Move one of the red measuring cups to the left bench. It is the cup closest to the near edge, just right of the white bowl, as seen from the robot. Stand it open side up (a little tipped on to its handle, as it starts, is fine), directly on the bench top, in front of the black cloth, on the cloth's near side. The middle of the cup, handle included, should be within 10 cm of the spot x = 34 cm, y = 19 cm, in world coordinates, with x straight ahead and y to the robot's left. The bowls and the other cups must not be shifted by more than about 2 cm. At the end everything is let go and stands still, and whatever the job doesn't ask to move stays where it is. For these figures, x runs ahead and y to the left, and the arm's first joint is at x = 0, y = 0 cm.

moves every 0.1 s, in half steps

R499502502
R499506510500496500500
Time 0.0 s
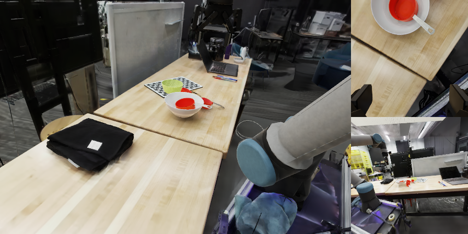C531 R532535411499600503599500517085

R497514522497490501500
R494524538497484501500
R492536554497478503500
R494548570496472505500
R496560583494466506500
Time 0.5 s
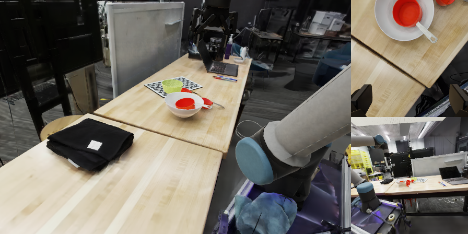C531 R531538417498600502597502525085

R497570596494460506500
R501580606495454509500
R506590614495450509500
R513598620496448511500
R522604625498444512500
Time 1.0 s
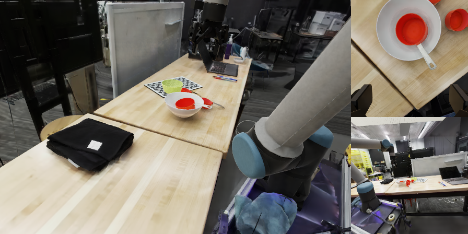C531 R531550434493600499588507547085

R530610626499442515500
R536614626499442515500
R544618622501440515500
R551620618503440516500
R557622614505442516500
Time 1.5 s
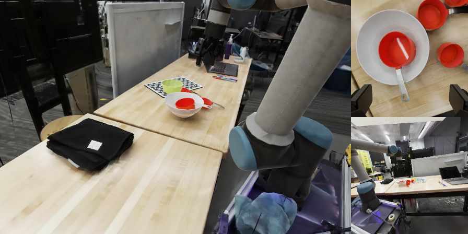C531 R536566453486599497569512572085

R562620605507442517500
R565618597508444515500
R566614587509448516500
R565608577510450514500
R562600567510454514500
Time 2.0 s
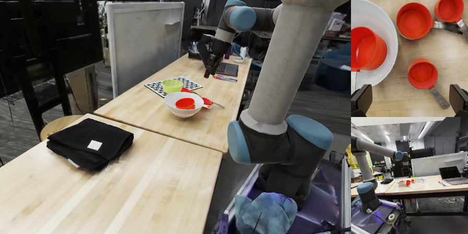C531 R546582468479598497545513589085

R559590556511460512500
R554580547509464511500
R547570537508470509500
R537556527506476508500
R526544517504482506500
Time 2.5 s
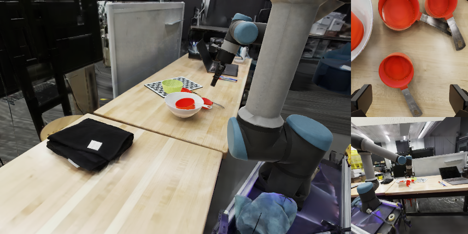C531 R553593475474597498527510596085

R516530508503490505500
R510520501501494503500
R505514497
R503510497
R501508496
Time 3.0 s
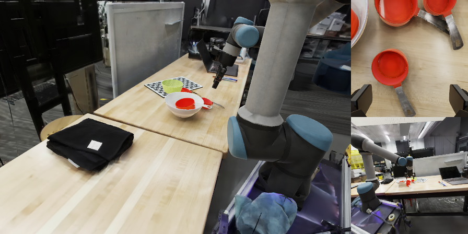C531 R555595477473596498524508597085

R501506496
R499506496
R499504496
R499502497
hold
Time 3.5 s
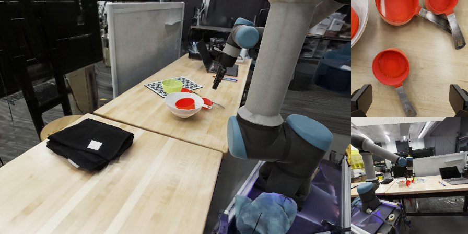C531 R555596476473596497524509597085

hold
hold
R492506499500500500460
R485514499500500500460
R480524497500500500460
R477532499
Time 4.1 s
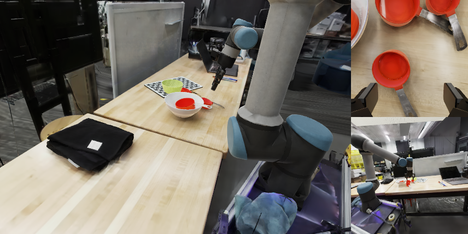C531 R554597476473596497524509597066

R477536499500498500467
R480540497500498500481
R482540498500498500494
R482542498500498500495
R484542499
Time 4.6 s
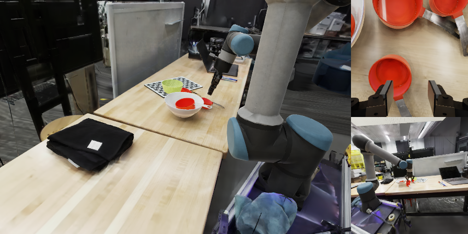C531 R551603476473596497523509597040

R484542499
R485544499
R485544499
R485544499
R486544497
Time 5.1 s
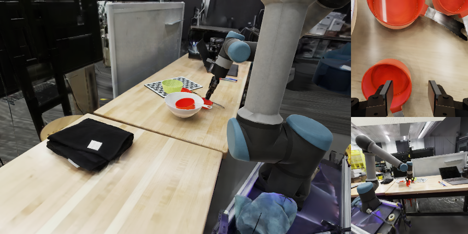C531 R549609475473596497523510597040

R488540498
R488536498
R490528499
R492522499
R494514500500500500460
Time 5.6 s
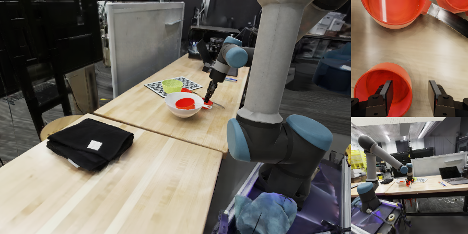C531 R547615475473596497523510597040

R496508501500500500460
R497504501500500500460
hold
R500500500500500500472
R500500500500500500486
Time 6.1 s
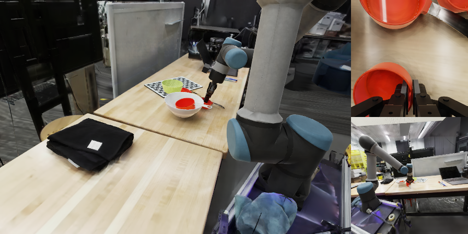C531 R547616475473596497523510597005

hold
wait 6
R500482500
R500466500
R498432499
R497402501
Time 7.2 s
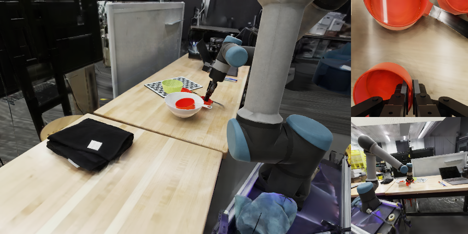C531 R547612475473596496523510597005

R497368497
R494344494
R487328481
R481320468
R484360472
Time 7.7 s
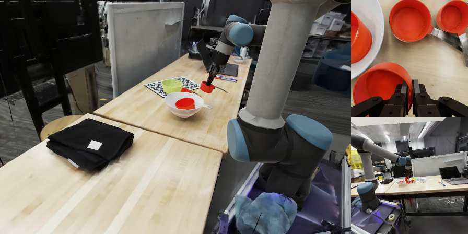C531 R546593473473596496523510597005

R477374461
R473386453
R477414463
R484438473
R491460484
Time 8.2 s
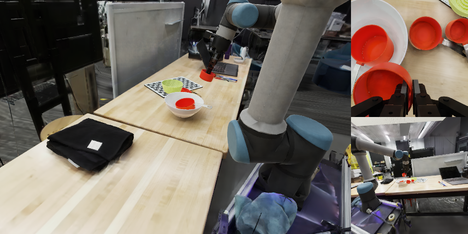C531 R543577467473596496523510597005

R496476494
R497484497
R498488499
R499492502
R499494502
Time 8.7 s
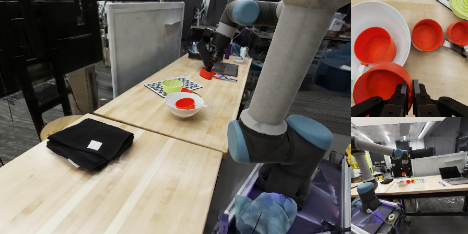C531 R542574466473596496523510597005

hold
hold
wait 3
R491506495
R465514478
R427528448501498498496
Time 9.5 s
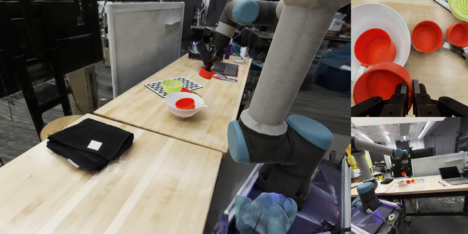C531 R540574466473596497523509597005

R384546411499498496496
R346560368
R320574324500500494496
R356560351
R351566320
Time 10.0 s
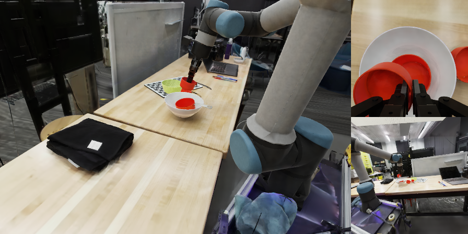C531 R519582448475597497522509597005

R355572289
R389558326
R392564293
R404566270502500501496
R430554312
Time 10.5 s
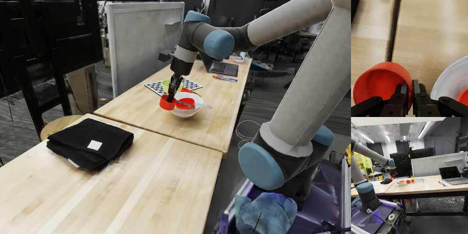C531 R502590422476597497522509597005

R438556294501500503496
R454554291
R466552291499500504496
R480548308
R491538349
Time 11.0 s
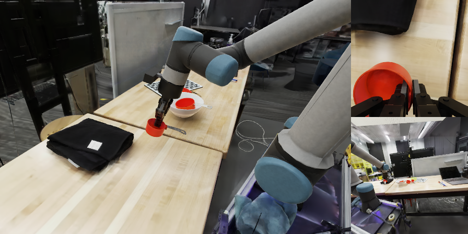C531 R493598389474597497522509597005

R500526399
R503516440
R504510468
R503506484
R504506493
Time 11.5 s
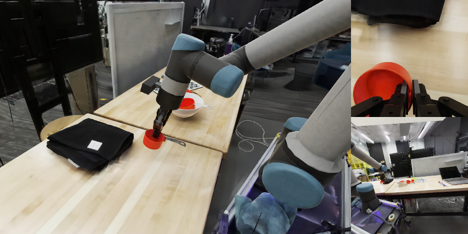C531 R492601379474596497522509597005

R503504497
R503504499
hold
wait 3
R499510502
R499522502
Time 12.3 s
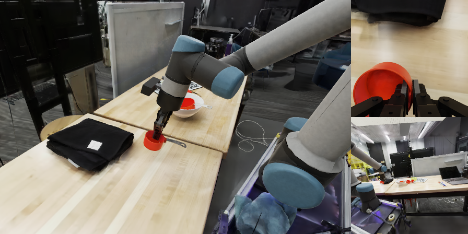C531 R493601378474596497522509597005

R499532502
R499540502
R500544500
R500548500
R502548501
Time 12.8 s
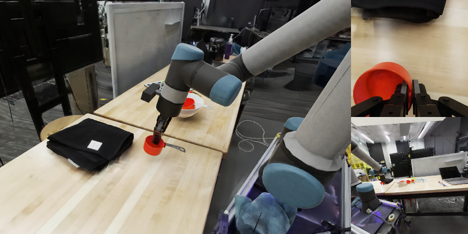C531 R493606379474596497522509597005

R502548501
R502544501
R500540500
R500532500
R500526500
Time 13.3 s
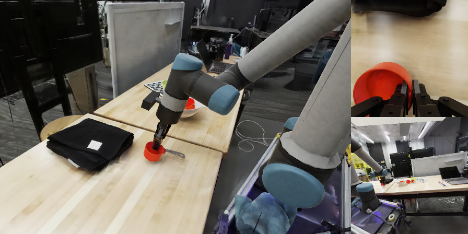C531 R493613379474596497522509597005

R500518500499500502535
R500512500499500502535
R500506500499500502535
R500504500500500500535
R501502498498500499525
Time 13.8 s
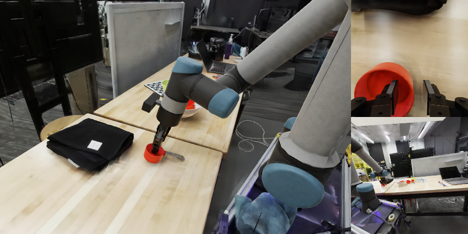C531 R493615379473596497522509597029

R501502498498500499511
hold
hold
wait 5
R503484503
R508470503
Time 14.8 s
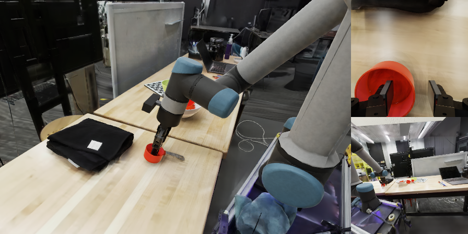C531 R493615378474596496522510597040

R513444504
R520422504
R524400504
R530384506
R530382504
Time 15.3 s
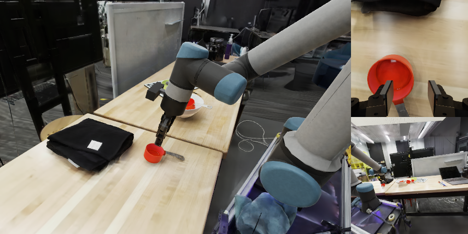C531 R496604379474596496522510597040

R530384504
R522412503
R514440503
R508464503
R502480501
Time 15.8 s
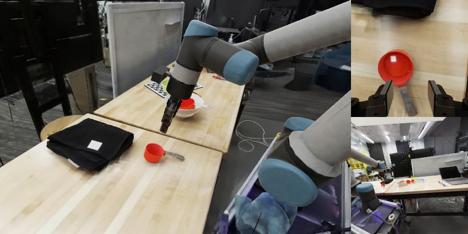C531 R499592379474596496522510597040

R499488502
R499492502
R499494502
hold
hold
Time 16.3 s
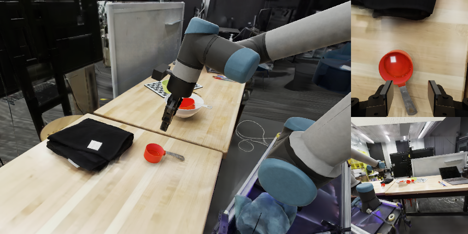C531 R499591379473596497522510597040

hold
hold
hold
hold
hold
